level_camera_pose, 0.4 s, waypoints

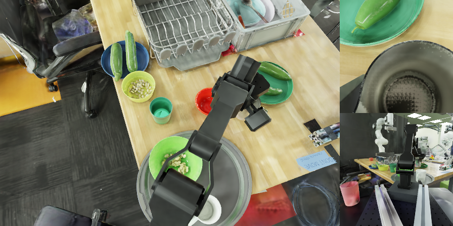R 251 641 332, 56 77 30, 46 0 -89, 63. Camera 743, 0 91 42, 100 0 0
R563660333556577530546500411063

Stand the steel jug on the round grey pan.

R547657294556577531549500413056
